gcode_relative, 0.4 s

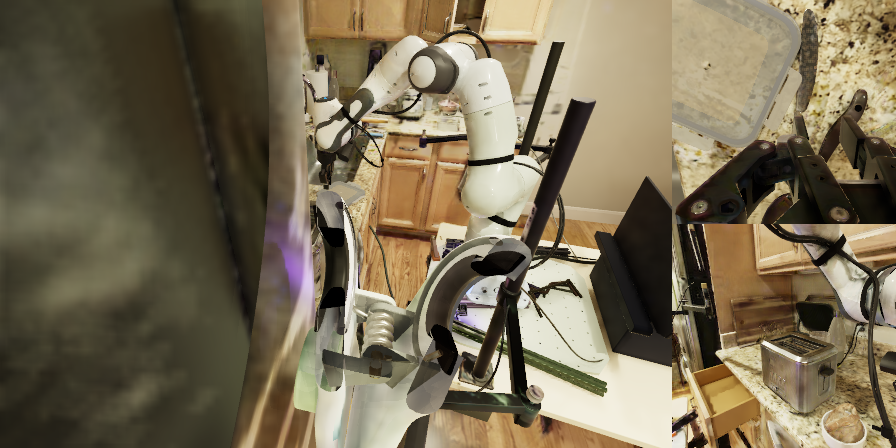R 587 -259 115, 3 -9 -100, -11 99 -10, 31. Camera 118 853 759, 30 -77 -57, -93 -36 0

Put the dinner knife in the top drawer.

G91 G1 X19.0 Y-13.2 Z-13.1 A1.7 B0.3 C-2.2 S30.7
